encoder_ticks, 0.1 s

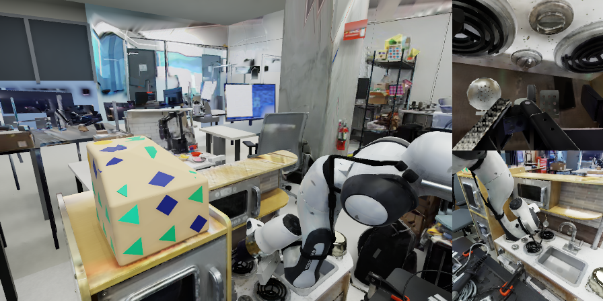R joints 18 74 -20 -86 -38 213 42, 747 151 95, 66 25 -71, -35 94 1, 50. Camera 124 598 737, 78 -57 -27, -59 -81 0
2249,2893,1822,1068,1617,4472,2524,50

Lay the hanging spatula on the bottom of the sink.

2198,3047,1885,1286,1734,4488,2392,50
